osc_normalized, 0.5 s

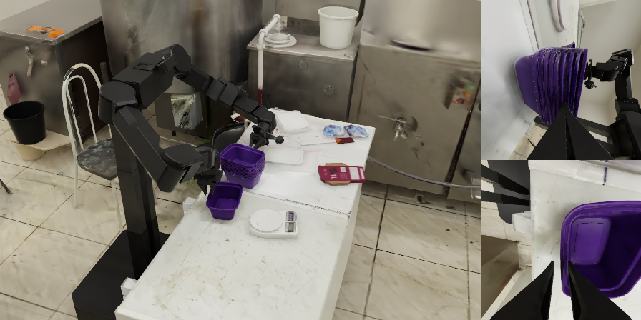R 296 -112 77, -2 0 -100, 98 18 -2, 22. L 368 169 120, -15 -92 -35, -7 -34 94, 0. Camera 934 -1451 1240, -29 77 -56, 93 36 0

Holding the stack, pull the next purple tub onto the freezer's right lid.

[0.016, 0.103, 0.442, -0.002, 0.008, 0.219, 0.55, 0.000, 0.000, 0.000, 0.000, 0.000, 0.000, 1.00]
